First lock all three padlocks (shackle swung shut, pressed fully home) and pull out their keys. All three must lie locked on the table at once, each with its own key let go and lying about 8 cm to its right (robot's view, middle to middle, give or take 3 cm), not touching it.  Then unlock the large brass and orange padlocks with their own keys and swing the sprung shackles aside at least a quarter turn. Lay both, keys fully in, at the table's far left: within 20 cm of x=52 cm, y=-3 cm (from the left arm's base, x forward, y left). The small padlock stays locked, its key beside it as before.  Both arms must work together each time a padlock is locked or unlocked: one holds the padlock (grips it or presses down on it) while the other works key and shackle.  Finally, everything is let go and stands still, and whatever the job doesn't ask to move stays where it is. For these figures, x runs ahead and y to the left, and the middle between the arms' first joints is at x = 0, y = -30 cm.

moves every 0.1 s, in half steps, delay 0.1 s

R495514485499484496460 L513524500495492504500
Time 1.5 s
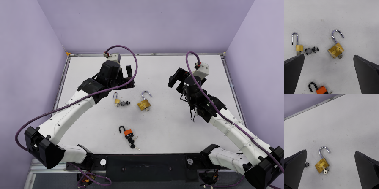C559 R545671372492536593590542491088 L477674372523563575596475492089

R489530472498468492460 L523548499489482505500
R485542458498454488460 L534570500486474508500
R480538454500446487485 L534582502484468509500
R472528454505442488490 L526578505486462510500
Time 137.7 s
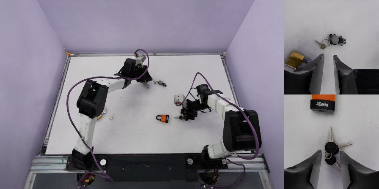C559 R555727349438578505511503599037 L512720411570550550571449451016

R491524498502500499508 L502496501
R493528496 L501496502
R496526495
R501528496
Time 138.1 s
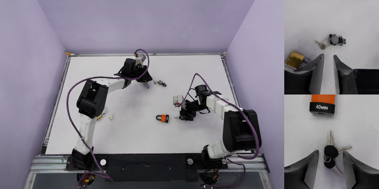C559 R554729350437578505510501600045 L512720411570550551571449451016

R503530495
R502532493
R502528493
R502522493
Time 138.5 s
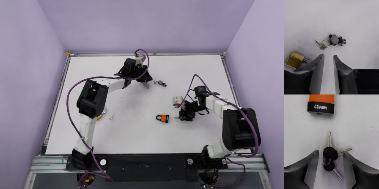C559 R553731350437578506510501600045 L512720412570550551571449451016

R505516494
R504516493
R503516491
R503516491
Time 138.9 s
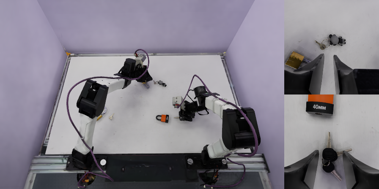C559 R553732350437577506510500600045 L512720412570550551571449451016

R504514493
R503508497
R504504499
hold
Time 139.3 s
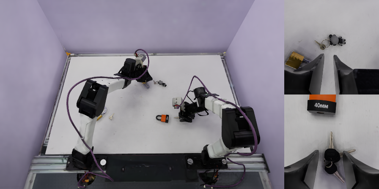C559 R553733349437578505511502599045 L512719412570550551571449451016

hold
hold
hold
hold
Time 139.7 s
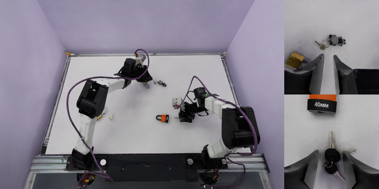C559 R553734349438578505511502599045 L512719412570550551571449451016

hold
hold
R501498502502500499460
R501498502502500499460
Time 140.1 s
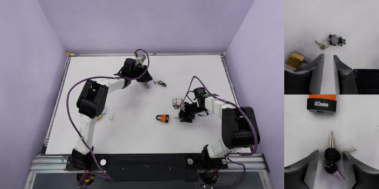C559 R554734349438578505511502599040 L512719412570550551571449451016

R500498500500500500465
R500498500501500502477
R500498500501500502477
R500498500501500502477
R499496498 L499494477509508510500
R499496498 L499486454520516519500
R499496496501502504490 L498480432529522529500
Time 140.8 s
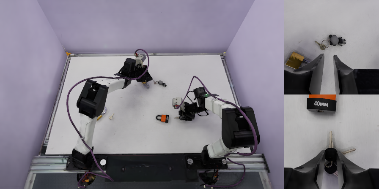C559 R554734349438578505511502599023 L512720411570550551571451450016

R498494494 L498470415537526533500
R496494493502502506490 L503452413544530535500
R494494495500502506490 L503452413546532534500
R493492498500502508490 L496462418544530537500
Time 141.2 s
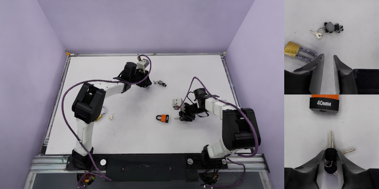C559 R554734348438578505511502599023 L511717401569552550570468436016

R493492498500504508490 L490474417543528539500
R493492498500504508490 L490482419541528540500
R493490496500504508490 L492486417541528540500
R491490498501504510490 L492490419540528542484
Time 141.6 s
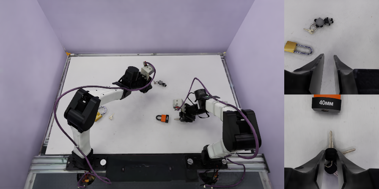C559 R554734347437578506512502599023 L512710391568552551563493423016

R491490498501504510490 L492496419540526542484
R491490498501504510490 L493502421538526543491
R492490500501502510490 L492508423538526543500
R492490500501502510490 L493512427538524543500
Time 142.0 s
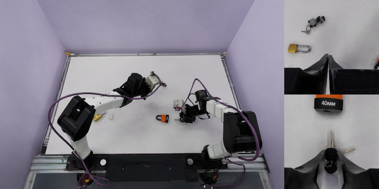C559 R554733346436577507513502599023 L514707380567552552551518416000

R492490500501502510490 L494516431538524545500
R491490498501502510490 L499520434538524545500
R491488498501502510490 L500522437538524543500
R491488498501504510490 L501524441538524543500
